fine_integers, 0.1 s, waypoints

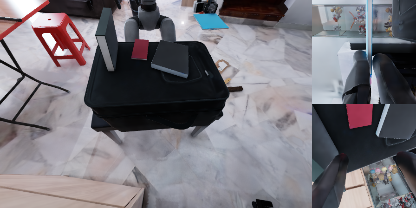R 313 -98 896, 39 20 -90, 8 96 25, 57. L 236 275 812, 96 -27 5, 5 -1 -100, 5. Camera 855 -59 1089, -51 7 -86, 11 99 1
31348,-9821,89614,1822,27280,3259,5695,23626,27498,81165,-10250,13671,-14381,472

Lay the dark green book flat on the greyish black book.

32459,-11689,90445,1592,27357,2370,5846,23594,27528,81100,-10320,13680,-14340,0
